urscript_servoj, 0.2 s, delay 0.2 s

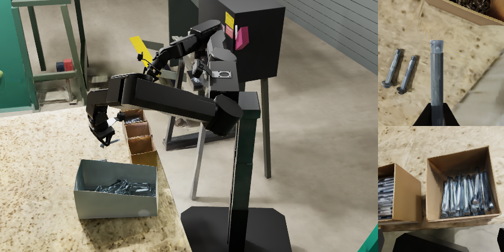R joints -103 86 106 -131 -110 -29 36, 475 -296 190, 59 37 -72, 24 -93 -29, 99. L joints -60 -156 45 85 15 -60 27, 574 170 165, -9 -16 -98, -62 78 -7, 9. Torso joints 60. Base. Camera 195 1556 1203, 3 -83 -56, -100 -3 0
servoj([-1.8049, 1.4965, 1.8502, -2.2872, -1.9162, -0.4977, 0.6248]) # right
rq_move(3) # right
servoj([-1.0438, -2.7250, 0.7821, 1.4763, 0.2555, -1.0388, 0.4745]) # left
rq_move(233) # left
set_torso([0.060])
set_base([0.000, 0.000, 0.0000])

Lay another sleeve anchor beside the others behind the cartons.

rq_move(2) # right
servoj([-1.1170, -2.8684, 0.7911, 1.3224, -0.0083, -0.9271, 0.7669]) # left
rq_move(255) # left
set_base([0.000, 0.000, 0.0001])
